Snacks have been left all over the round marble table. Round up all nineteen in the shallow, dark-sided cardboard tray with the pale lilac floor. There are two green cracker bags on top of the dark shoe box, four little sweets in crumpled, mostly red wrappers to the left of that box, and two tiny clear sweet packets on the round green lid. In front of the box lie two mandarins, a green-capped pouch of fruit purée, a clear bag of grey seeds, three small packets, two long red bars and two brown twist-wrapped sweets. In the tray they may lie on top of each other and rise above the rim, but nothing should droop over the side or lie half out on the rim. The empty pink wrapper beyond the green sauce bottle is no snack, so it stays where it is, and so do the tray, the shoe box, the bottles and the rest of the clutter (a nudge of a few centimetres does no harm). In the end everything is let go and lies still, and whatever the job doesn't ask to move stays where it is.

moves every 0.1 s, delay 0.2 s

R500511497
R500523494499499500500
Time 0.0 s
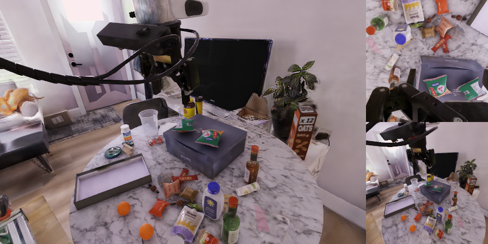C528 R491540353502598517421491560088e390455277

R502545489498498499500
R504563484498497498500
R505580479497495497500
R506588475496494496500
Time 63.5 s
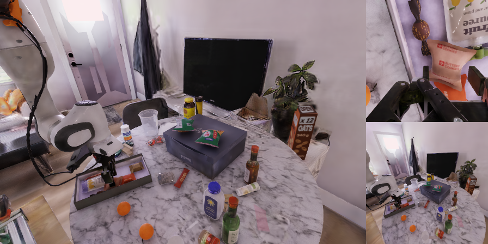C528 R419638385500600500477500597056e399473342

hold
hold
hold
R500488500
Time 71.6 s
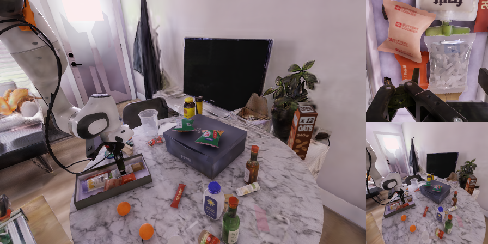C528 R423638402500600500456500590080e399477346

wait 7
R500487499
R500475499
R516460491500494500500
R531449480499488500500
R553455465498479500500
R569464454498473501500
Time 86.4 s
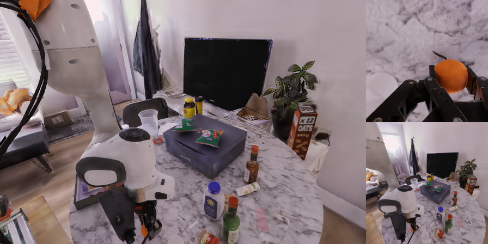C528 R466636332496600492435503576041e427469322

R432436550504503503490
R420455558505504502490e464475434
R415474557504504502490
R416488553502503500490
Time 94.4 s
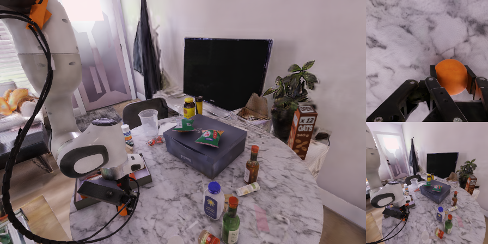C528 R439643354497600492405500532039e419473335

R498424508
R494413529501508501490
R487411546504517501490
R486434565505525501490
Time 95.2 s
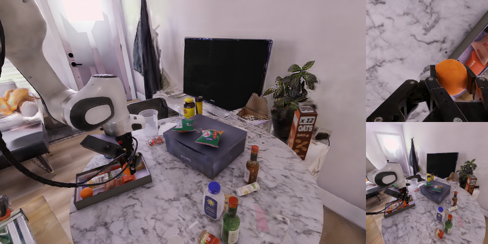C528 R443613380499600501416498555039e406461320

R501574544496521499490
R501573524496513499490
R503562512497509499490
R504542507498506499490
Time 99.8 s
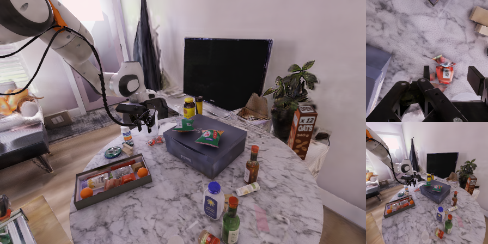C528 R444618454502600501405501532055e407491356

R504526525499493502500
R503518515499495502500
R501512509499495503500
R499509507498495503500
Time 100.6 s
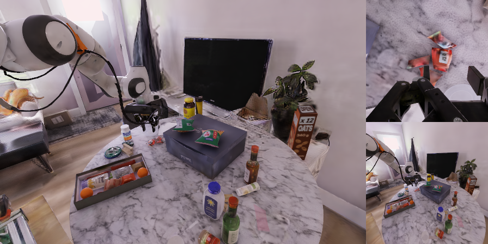C528 R446626463501600499403501525055e410505363

R499499505
R498497503
R498497501
R499498499
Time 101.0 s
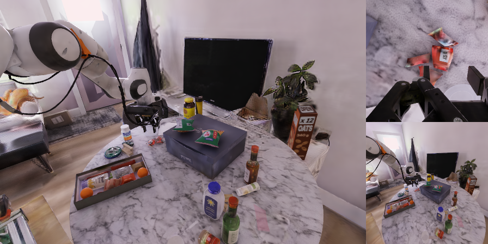C528 R446627465501600499403501524055e410507364

R499499498
R499499497
R499499498
R499499497
R499499497
R499499497
R500499497
R500499497
R498503491500503500500
R496506485500506500500
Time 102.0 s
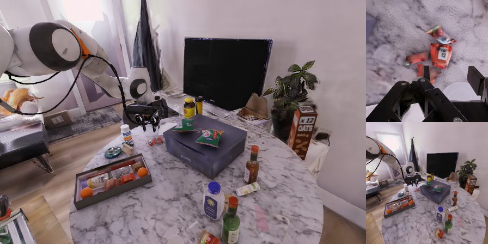C528 R445627465500600500403500524055e410507364

R496512486500510500500
R498515490501513499500
R500518496502514498500
R501520500502514497500
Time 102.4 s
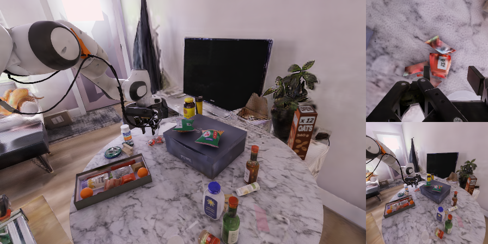C528 R444630461498600498404498530055e410507364

R502522503502512497500
R503525506503510496500
R503527507503507496500
R504527508503505496500
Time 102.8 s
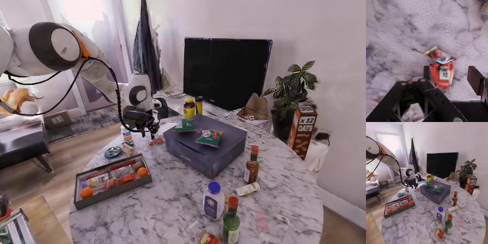C528 R443635459497600498408498539055e410508365

R504524508502503496500
R504521510502503497500
R504517512503502497500
R504514514503502497500
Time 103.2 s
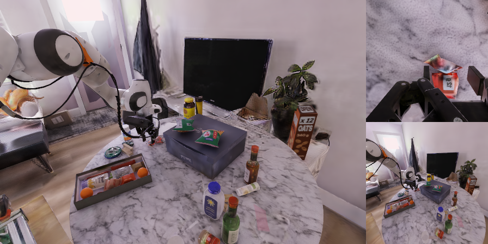C528 R443641457497600497409499541055e410511366

R505512514503502497500
R504511514503502497500
R504509514503502497500
R504508514503502497500
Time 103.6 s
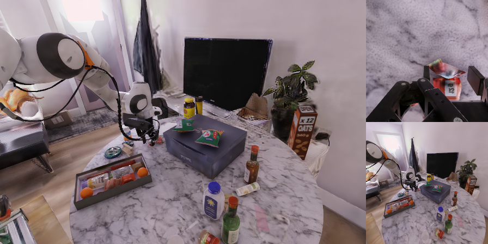C528 R443644457497600497409499541055e410513366

R504507513503502497500
R504506513503502497500
R504506513503502497500
R504506513503502497500
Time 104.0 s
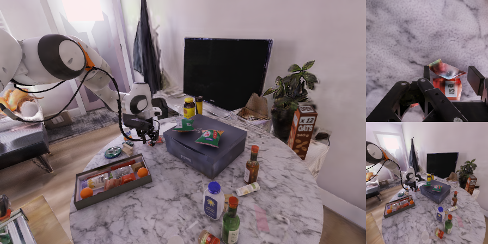C528 R443644458498600497409499541055e410514366

R504506511503502497500
R503505507502502498500
R502503504
R502500501
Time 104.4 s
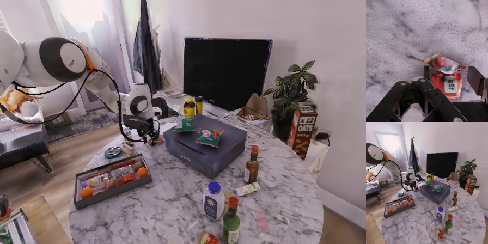C528 R444646461499600500410500543055e410515367

R501498500
R501498499
R500499498
R499499498
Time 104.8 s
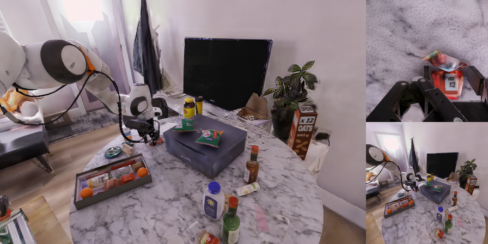C528 R444646461500600500410500543055e410516367

R499499498
R499499498
R499499498
R499499498
R499499498
R499499498499500500460
R499499498499500500460
R499499498499500500460
R500500497499500500460
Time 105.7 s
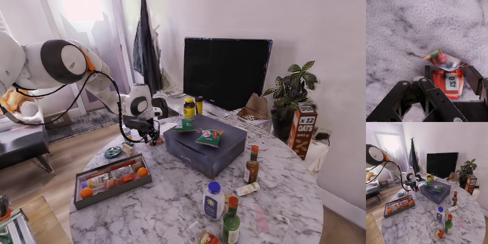C528 R444646461500600500410500543043e410516367

R500500497499500500460
R500500497499500500460
R500500497499500500460
R500500497
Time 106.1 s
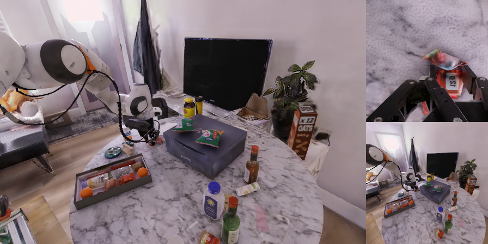C528 R444646461500600500410500543040e410516367

R500500497
R500500497
R500500497
R500500497
R500500497
R500500497
R500500498
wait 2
R500488499
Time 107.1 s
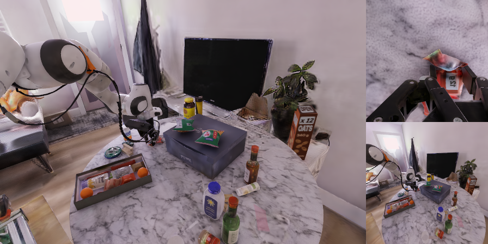C528 R444646461500600500410500543040e410515367

R499475499
R499452496501495500490
R498430493501490500490
R495421472501482501490
R492419451501475501490
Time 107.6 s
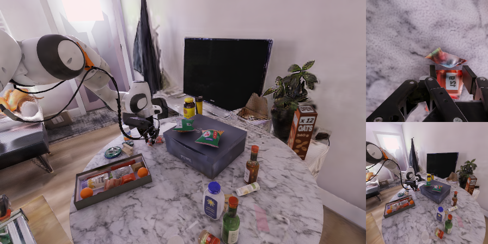C528 R445638460501600499409501541040e409509364

R489437426501468501490
R485455410501464502490
R484473402503461502490
R483485401504460502490
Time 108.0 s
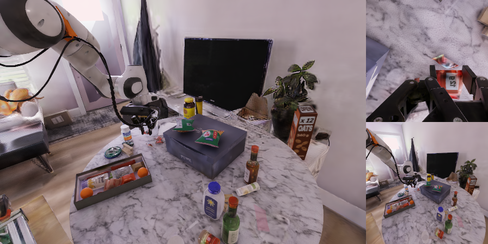C528 R444619445501600496401502517040e408489354

R484490402505460502490
R485491405506460501490
R487497410507462501490
R489504415507464501490
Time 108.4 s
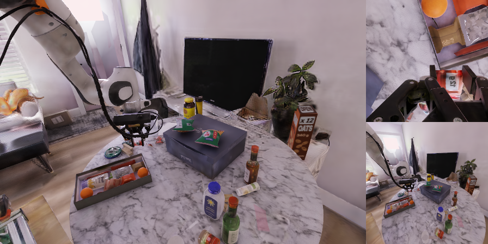C528 R439619413500600494402498479040e408473340

R492520435507470500490
R496535455507475499490
R500536482507483499490
R503535502506489499490
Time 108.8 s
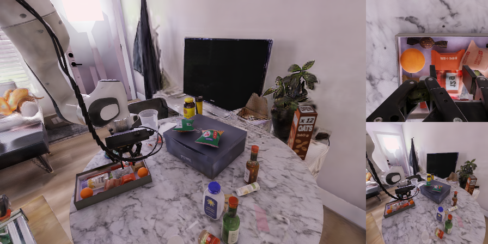C528 R435626387499600495413496451040e410467332

R507527515506493499490
R509522521506496499490
R510513524506497499490
R511508524505497499490
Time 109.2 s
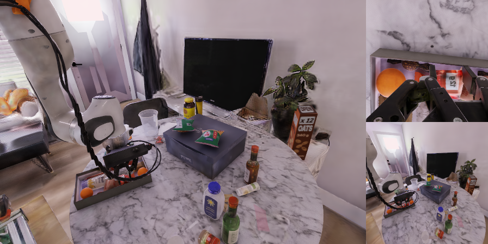C528 R433635381499600495416497446040e412470335

R511508524505497499490
R511508524505497499490
R511508524505497499490
R511508524505497499490
R511508524505497499514
R511508524505497499513
R511508524505497499513
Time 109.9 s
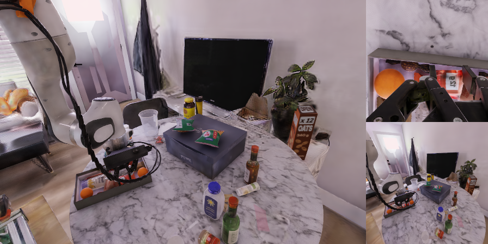C528 R433635381499600496416497445040e413471336

R511508523505497499507
R510506520505498499500
R509506519504498499500
R509506519504498499500
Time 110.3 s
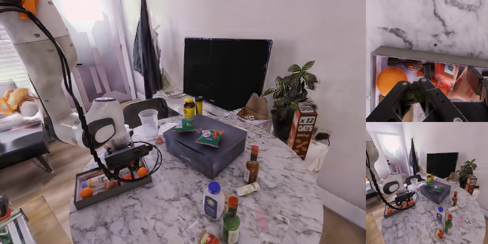C528 R433635382499600496417497444053e413471336

R509506519504499499500
R509506519504499499500
R509506518504499499500
R509506517504499499500
R508506515504499499500
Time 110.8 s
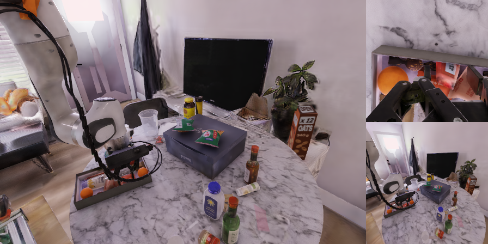C528 R433636383499600497417497444053e413472337

R506504512503499499500
R503501508
R501497505
R499495502
